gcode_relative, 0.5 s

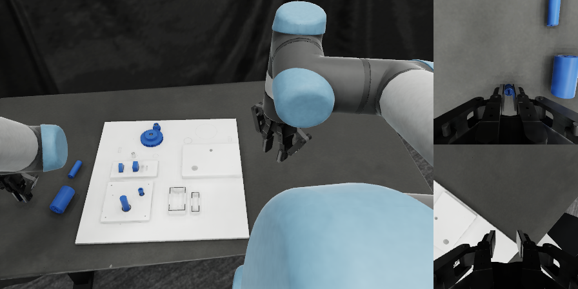R 340 -191 178, 0 0 -100, -83 -56 0, 30. L 404 378 41, 0 0 -100, -35 -94 0, 12. Camera -130 2 726, 67 -10 -74, -15 -99 0

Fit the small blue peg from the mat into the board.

T1 G91 G1 X0.0 Y0.0 Z0.0 A0.0 B0.0 C0.0 S30.4
T2 G91 G1 X0.5 Y0.0 Z14.6 A0.0 B0.0 C0.0 S0.0
